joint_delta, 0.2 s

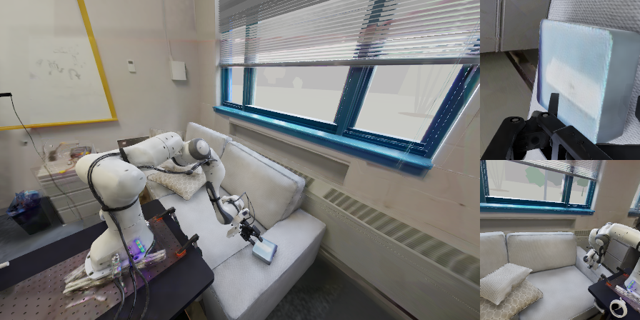R joints 20 83 -31 -92 -81 156 79, 547 -231 116, 23 -78 -59, -16 57 -81, 75. Camera -13 -613 1000, 63 64 -44, 73 -69 4

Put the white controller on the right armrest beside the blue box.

R521407506402500523479499
